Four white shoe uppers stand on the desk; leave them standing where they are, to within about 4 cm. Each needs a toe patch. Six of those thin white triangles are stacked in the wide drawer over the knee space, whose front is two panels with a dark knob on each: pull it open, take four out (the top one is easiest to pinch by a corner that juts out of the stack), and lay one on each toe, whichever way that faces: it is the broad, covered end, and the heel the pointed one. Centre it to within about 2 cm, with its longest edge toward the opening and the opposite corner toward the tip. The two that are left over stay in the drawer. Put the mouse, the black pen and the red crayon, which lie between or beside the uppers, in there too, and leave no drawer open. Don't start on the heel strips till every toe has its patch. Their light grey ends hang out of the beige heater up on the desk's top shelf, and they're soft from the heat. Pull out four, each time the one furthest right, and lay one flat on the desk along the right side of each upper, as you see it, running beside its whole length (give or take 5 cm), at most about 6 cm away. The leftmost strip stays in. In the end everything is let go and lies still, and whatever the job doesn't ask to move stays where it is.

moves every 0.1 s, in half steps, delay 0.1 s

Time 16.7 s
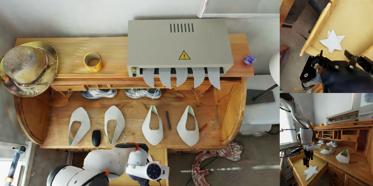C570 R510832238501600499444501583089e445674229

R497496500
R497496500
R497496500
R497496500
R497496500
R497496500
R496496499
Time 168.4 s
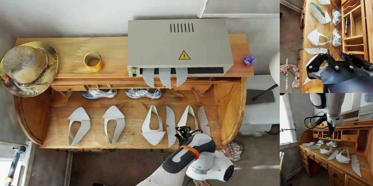C570 R542761288459572556500438579041e473661202

R512364561493500502500
R512366561492500504500
R511370566495498504500
R513374570495498504500
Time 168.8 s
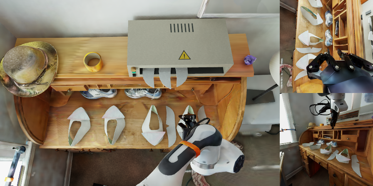C570 R544739299459570559501435576041e472659200

R513384582498498503500
R512394597500500503500
R513408615505500504500
R513420625508498503500
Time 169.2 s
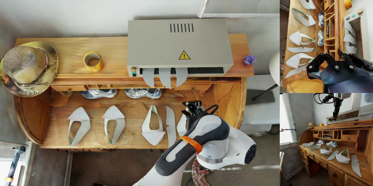C570 R545716310460566564500431572041e472660202

R512458597
R512494561495496504500
R510518530489498504500
R506524515489498504500
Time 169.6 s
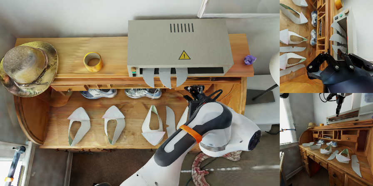C570 R546706322460562568500426568041e474664208

R502520511491498506500
R497516510491498506500
R499514512492498504500
R500510510495498504500
